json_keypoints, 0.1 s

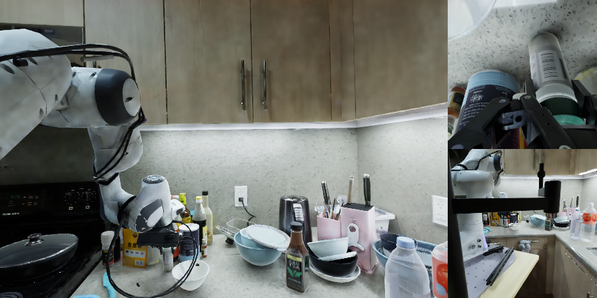R 701 238 79, 41 18 -89, -41 91 0, 41. Camera -2 -307 477, 92 39 0, 39 -92 -2
{"arm": {"points": [650.9, 216.8, 186.3, 713.1, 210.6, 79.4, 688.4, 266.3, 79.1]}}

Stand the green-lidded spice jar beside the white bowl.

{"arm": {"points": [647.4, 216.8, 191.2, 701.2, 228.9, 84.1, 692.8, 247.8, 84.1]}}
